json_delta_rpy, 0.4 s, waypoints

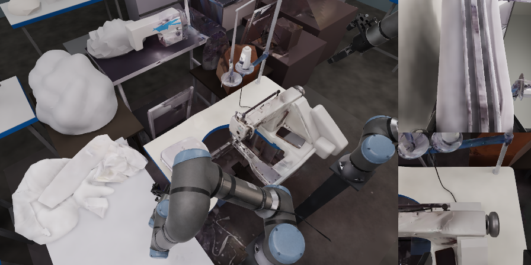R 375 -371 563, 51 -1 -86, 0 -100 1, 87. L 565 367 79, 54 -84 -10, 8 -7 99, 63. Camera 66 626 1201, 46 -35 -81, -62 -79 -1

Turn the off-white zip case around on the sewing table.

{"left": {"position": {"x": 0.2, "y": 0.1, "z": -4.4}, "rotation": {"roll": 0.0, "pitch": 0.0, "yaw": 0.1}, "grip": 0.27}}
